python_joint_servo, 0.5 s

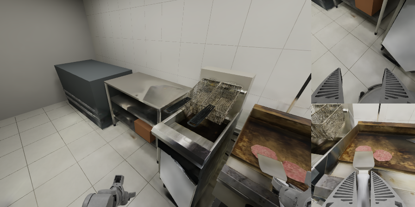R joints -123 -25 33 -157 65 -24 -48, 312 -465 121, 68 -42 -60, -52 -85 0, 38. L joints 68 -1 1 -101 1 55 0, 428 218 -224, 47 -1 -88, -1 -100 0, 119. Base. Camera 47 25 637, 86 1 -50, 1 -100 0
right.servo_j([-2.151, -0.433, 0.577, -2.745, 1.134, -0.412, -0.835])
right.gripper.move(0.038)
left.servo_j([1.178, -0.012, 0.018, -1.765, 0.015, 0.965, 0.004])
left.gripper.move(0.119)
base.move(0.000, 0.000, 0.000)

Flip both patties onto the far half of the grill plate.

right.servo_j([-2.147, -0.432, 0.564, -2.740, 1.128, -0.412, -0.835])
right.gripper.move(0.000)
base.move(0.001, 0.002, 0.001)
